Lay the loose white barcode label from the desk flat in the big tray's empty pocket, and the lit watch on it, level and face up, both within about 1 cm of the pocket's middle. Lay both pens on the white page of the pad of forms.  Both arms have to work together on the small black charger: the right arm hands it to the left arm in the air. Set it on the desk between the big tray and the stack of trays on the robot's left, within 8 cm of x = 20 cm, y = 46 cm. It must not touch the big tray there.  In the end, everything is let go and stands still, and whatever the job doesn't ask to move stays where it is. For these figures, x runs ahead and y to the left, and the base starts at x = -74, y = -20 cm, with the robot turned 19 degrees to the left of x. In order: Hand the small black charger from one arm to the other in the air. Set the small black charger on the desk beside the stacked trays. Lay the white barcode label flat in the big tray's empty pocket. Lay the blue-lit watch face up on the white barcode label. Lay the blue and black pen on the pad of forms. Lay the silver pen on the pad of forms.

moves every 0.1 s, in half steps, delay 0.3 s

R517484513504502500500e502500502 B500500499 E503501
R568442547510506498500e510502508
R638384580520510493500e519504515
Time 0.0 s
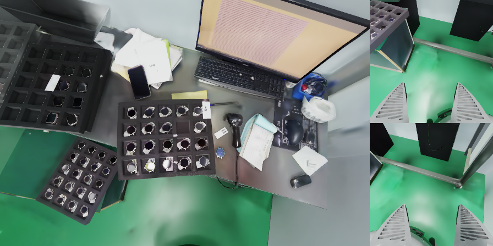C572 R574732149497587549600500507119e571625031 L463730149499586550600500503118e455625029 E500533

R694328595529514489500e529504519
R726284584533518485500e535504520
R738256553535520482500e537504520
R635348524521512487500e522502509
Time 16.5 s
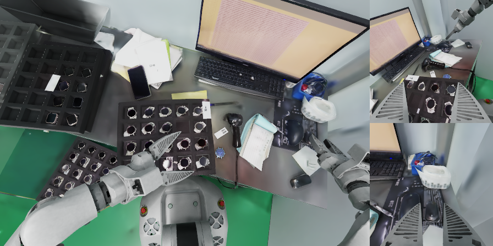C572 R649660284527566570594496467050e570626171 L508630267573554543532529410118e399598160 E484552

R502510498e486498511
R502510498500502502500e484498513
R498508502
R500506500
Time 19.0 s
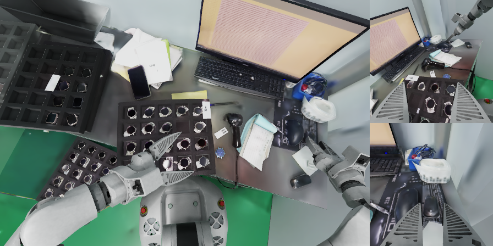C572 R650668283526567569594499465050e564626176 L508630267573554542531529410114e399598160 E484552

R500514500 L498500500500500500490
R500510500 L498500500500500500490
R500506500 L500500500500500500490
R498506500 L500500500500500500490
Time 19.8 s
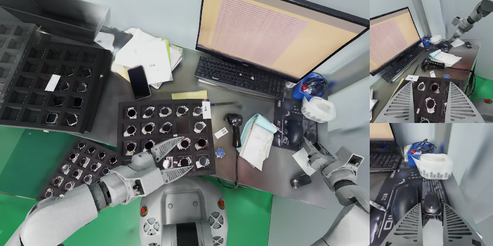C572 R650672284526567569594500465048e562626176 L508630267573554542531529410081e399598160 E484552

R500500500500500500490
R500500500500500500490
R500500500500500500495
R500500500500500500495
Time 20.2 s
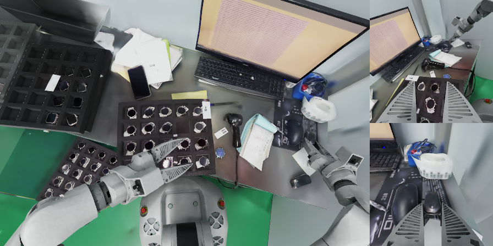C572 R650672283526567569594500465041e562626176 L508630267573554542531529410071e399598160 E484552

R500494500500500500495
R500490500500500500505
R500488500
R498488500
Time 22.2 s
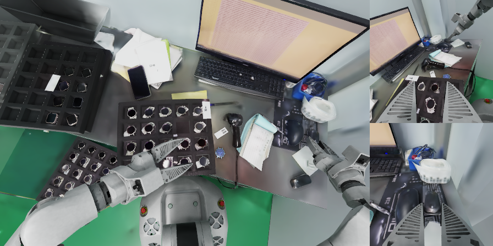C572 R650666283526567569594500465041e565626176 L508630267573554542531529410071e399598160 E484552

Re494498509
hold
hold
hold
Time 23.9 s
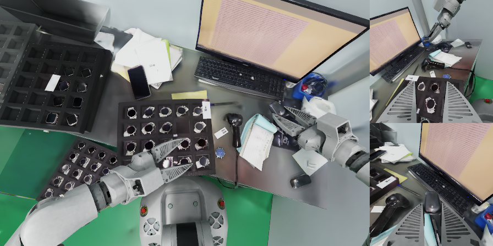C572 R592637303472564571583479552041e600620172 L508630267573554542531529410071e399598160 E484552

R492506491
R495506493
R495506495
R495506495
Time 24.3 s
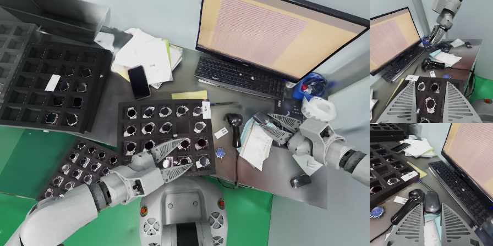C572 R582640297464570562571478567041e608616171 L508630267573554542531529410071e399598160 E484552

R495506495
R497504496
hold
R488498502500496500500e501500504
R457492508502486500500e503496516
R416478519508474499500e508492533
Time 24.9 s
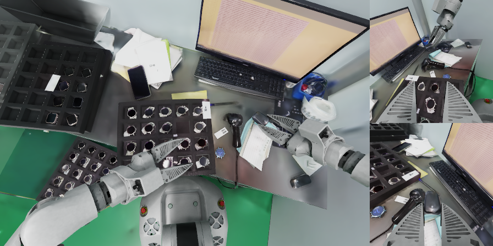C572 R582641296464570561571478567041e608616171 L508630267573554542531529410071e399598160 E484552

R383466525512462498500e513486551
R363460520513452496500e517478564
R353456510515446493500e523470575
R355460495515442491500e528460578
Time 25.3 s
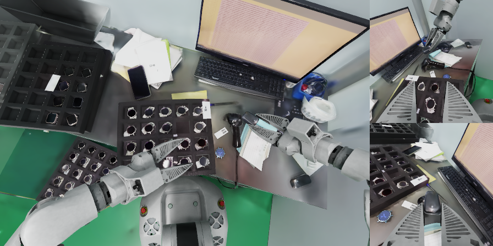C572 R568640297455569556561477576041e609615175 L508630267573554542531529410071e399598160 E484552

R369468482514442489500e530452578
R394476472512444490500e533444573
R422486463510448490500e538436564
R453492462508454490500e540430556
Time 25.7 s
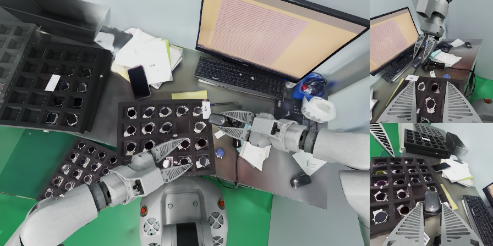C572 R532636293436568535519470593041e614607189 L508630267573554542531529410071e399598160 E484552

R482496465505462493500e539428546
R506496475503470493500e539428536
R523494482501478496500e535430526
R533486492500484498500e531436517
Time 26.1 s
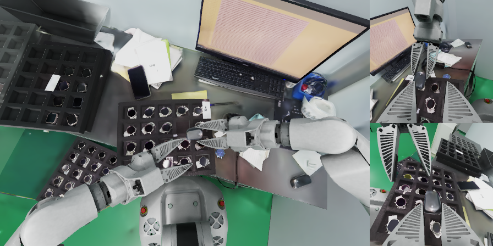C572 R518638281431571515487468594041e620597199 L508630267573554542531529410071e399598160 E484552

R536486498500490498500e528444509
R536482506502494500500e523454504
R528482509502496502500e516464501
R518486511e510478500
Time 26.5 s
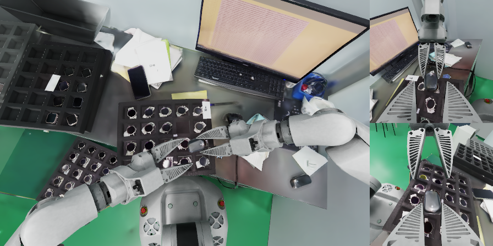C572 R522640273431573500470472591041e628584202 L508630267573554542531529410071e399598160 E484552

R508486513e504490501
R504492510
R501494506
R501494506
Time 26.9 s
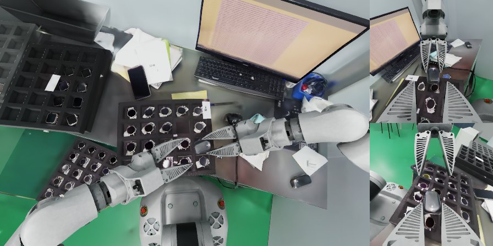C572 R525638273431572498469472591041e630579203 L508630267573554542531529410071e399598160 E484552

R501494506
R501494506
R501494506
R501496504
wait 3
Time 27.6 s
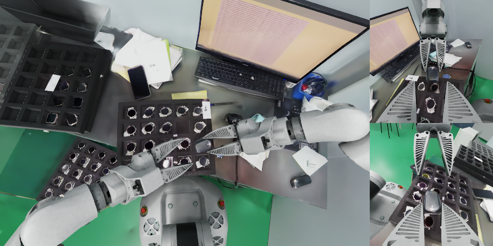C572 R526637274431572499469471591041e630579203 L508630267573554542531529410071e399598161 E484552

L514510510e504506511
L545530527e516520542
L568544539e526526565
L555532537e522520555
L523508524e511508527
L502498512
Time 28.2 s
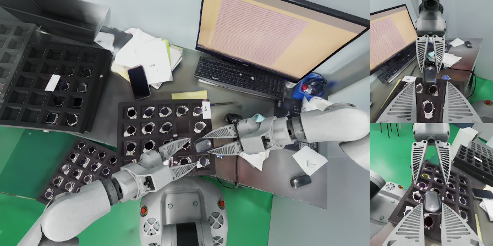C572 R526637274431572499469471591041e630579203 L515635269573554541531528409071e400600165 E484552

hold
hold
hold
L498500500500500500495
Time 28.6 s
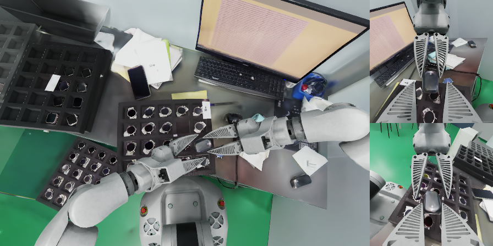C572 R526637274431572499469471591041e630579203 L520638272573554542531529410071e403602171 E484552

L500500500500500500495
L500500500500500500490
L500500500500500500490
L500500500500500500490
L500500500500500500490
L500500500500500500490
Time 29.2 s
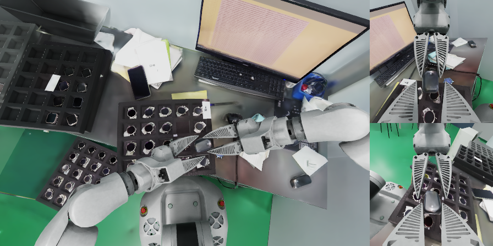C572 R526637274431572499469471591041e630579203 L520638272573554542531529410056e403602171 E484552

L500500500500500500490
L500500500500500500490
L500500500500500500490
L500500500500500500490
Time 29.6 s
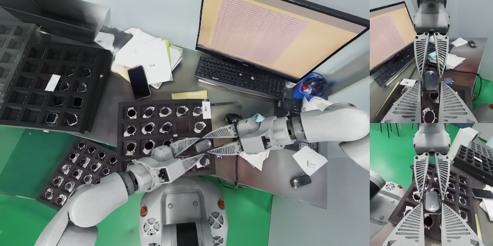C572 R526637274431572499469471591041e630579203 L520638272573554542531529410041e403602171 E484552

L500500500500500500490
L500500500500500500495
L500500500500500500495
L500500500500500500495
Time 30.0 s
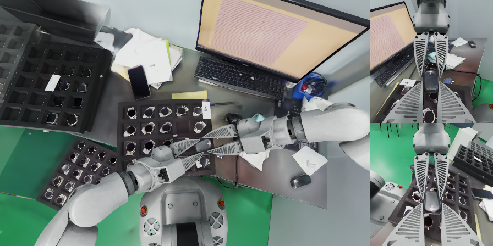C572 R526637274431572499469471591041e630579203 L520638272573554542531529410034e403602171 E484552

L500500500500500500505
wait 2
R500502498500500500516
R500500498500500500516
R500500500500500500511
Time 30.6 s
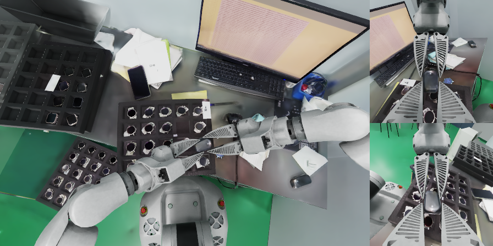C572 R526637274431572499469471591041e630579203 L520638272573554542531529410034e403602171 E484552

hold
hold
hold
R506492501
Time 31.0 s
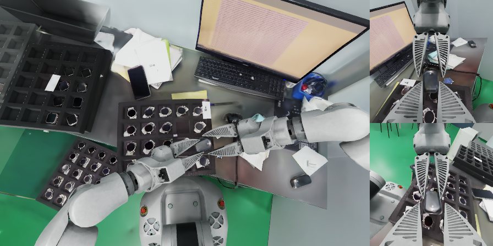C572 R526637274431572499469471591055e630579202 L520638272573554542531529410034e403602171 E484552

R516484501
R523478502
R523476504
R523476504
R519480505500500500495
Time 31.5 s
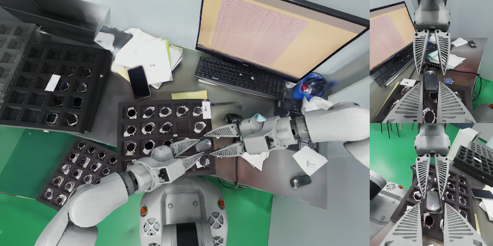C572 R527635274430572499469472591055e631578202 L520638272573554542531529410034e403602171 E484552

R517484503500500500495
R509490505502500500490
R505496503502500500490
R501498504500500500492
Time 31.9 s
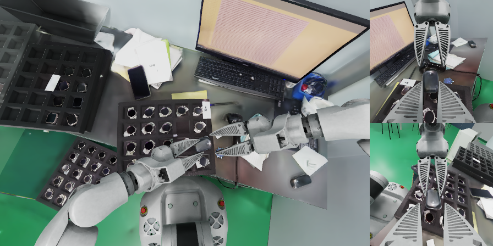C572 R531632274430572498469472591052e632575201 L520638272573554542531529410034e403602171 E484552

R501498504
hold
hold
hold
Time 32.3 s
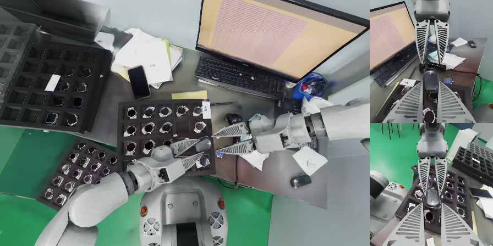C572 R532631274430572499469472591040e633575201 L520638272573554542531529410034e403602171 E484552

L482494525502492498500e504504497
L431484591501466494500e516520489
L352482654498434486500e537540479
L270504670491410481500e553554466
L207548633480396477500e567560456
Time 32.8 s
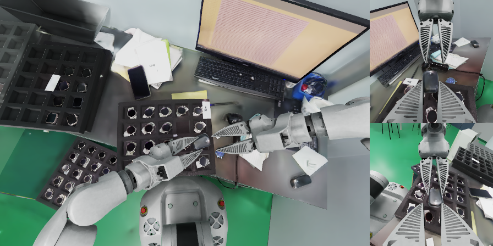C572 R532631274430572499469472591039e633575201 L513636281569552550541530414034e405604169 E484552

L182600562469394475500e575560452
L209642484463404476500e575550452
L279648435466424480500e564538458
L377608434475454486500e543524470
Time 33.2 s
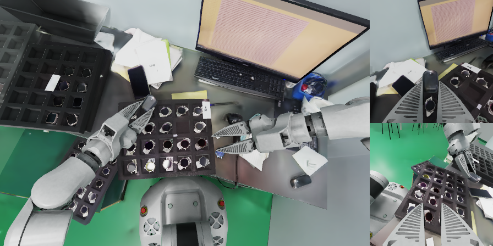C572 R532631274430572499469472591039e633575201 L454641311527553581591514461034e415613163 E484552

L461552464488484492500e520510488
L494514489
L499504496
hold
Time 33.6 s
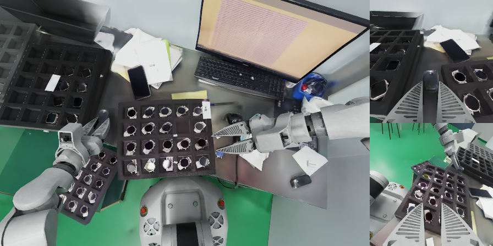C572 R532631274430572499469472591039e633575201 L423661302503564577600502494034e424619157 E484552

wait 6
L502512498
L501524494
L503530491
L503528495
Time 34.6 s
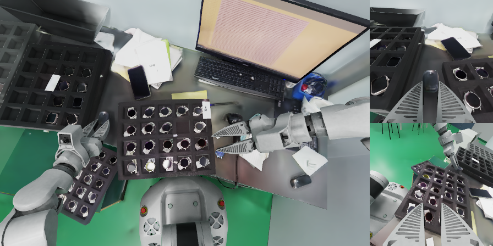C572 R532631274430572499469472591039e633575201 L423663301503565576600501495034e425619156 E484552

L502526498
L504522499
L504520499
L502514500
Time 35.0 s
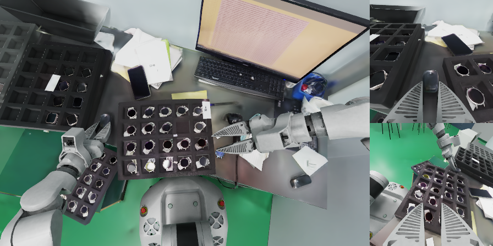C572 R532631274430572499469472591039e633575201 L423668300503565576600501495034e426620154 E484552

L502508500
L502504502500498500521
L504502501500498500521
L506500501500500500513
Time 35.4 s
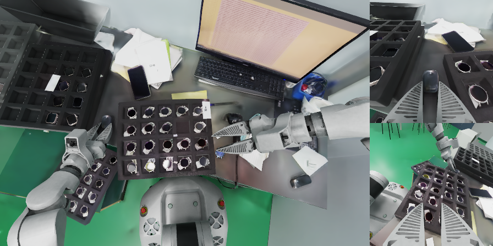C572 R532631274430572499469472591039e633575201 L422671300503565576600501495034e426620153 E484552

hold
hold
hold
L499488496
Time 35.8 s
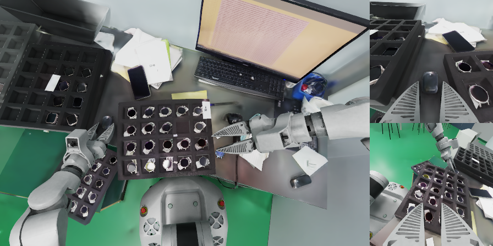C572 R532631274430572499469472591039e633575201 L423671300503565576600501496052e427620153 E484552

L499476492
L500472490
L500472490
L500474490
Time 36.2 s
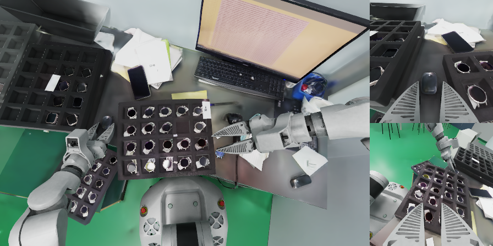C572 R532631274430572499469472591039e633575201 L423669300502565576600501496052e427620153 E484552

L500472490
L503478491
L503476493
L501474492
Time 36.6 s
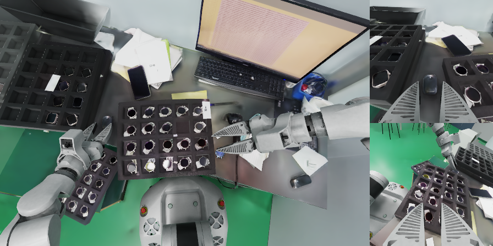C572 R532631274430572499469472591039e633575201 L423664298502565576600502496052e426620153 E484552

L501470492
L501468494
L501466494e484492503
L501466494e482492503
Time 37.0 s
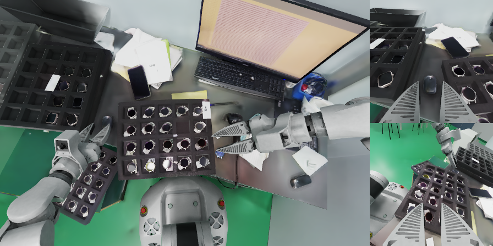C572 R532631274430572499469472591039e633575201 L423660296502565576600502496052e425619153 E484552

L495474495
L498486498
L498494500
L500496500
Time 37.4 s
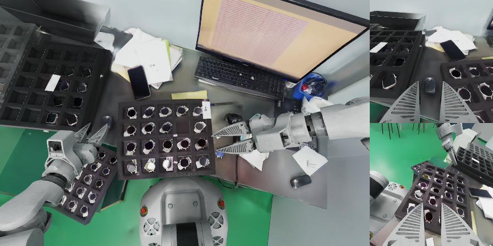C572 R532631274430572499469472591039e633575201 L423654294503565576600501496052e423618153 E484552

hold
hold
hold
hold
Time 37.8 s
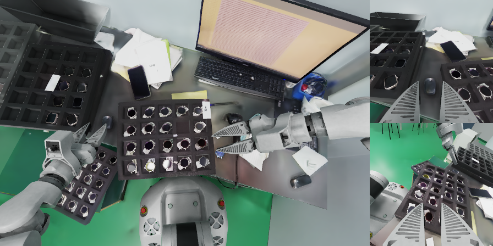C572 R532631274430572499469472591039e633575201 L423653294503565576600501496052e423618153 E484552

R498502500e500498500
R494510501500500498500e497500507
R489520504497498494500e489504518
R483528505496496490500e481506532
R477530510498496488500e477504541
R475536510497494484500e472500550
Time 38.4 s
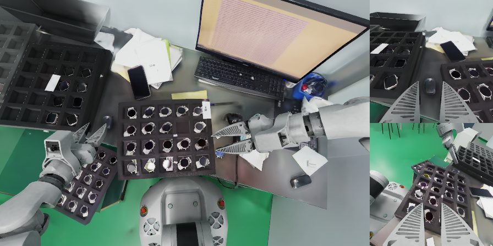C572 R531633274431573498468473591039e632575202 L423653294503565576600501496052e423618153 E484552

R480538512497492480500e466492559
R483536519500490476500e462482563
R494534523503488471500e461472566
R508530531507488468500e461462566
